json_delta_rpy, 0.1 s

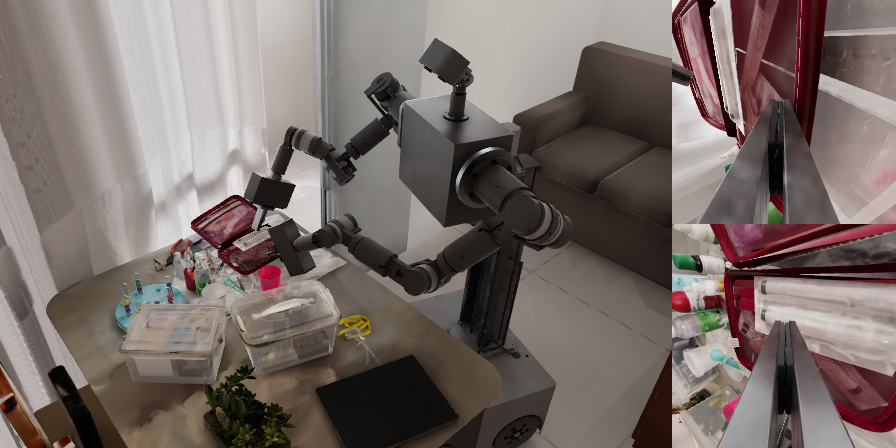R 514 -244 96, 48 23 -85, -76 -36 -53, 0. L 495 -146 52, 34 -72 -60, -26 54 -80, 0. Camera 795 1238 1120, -28 -77 -56, -94 34 0

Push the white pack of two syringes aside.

{"right": {"position": {"x": 0.2, "y": -1.4, "z": -8.0}, "rotation": {"roll": 0.0, "pitch": 0.1, "yaw": -0.2}}, "left": {"position": {"x": -0.4, "y": 0.4, "z": 0.1}}}
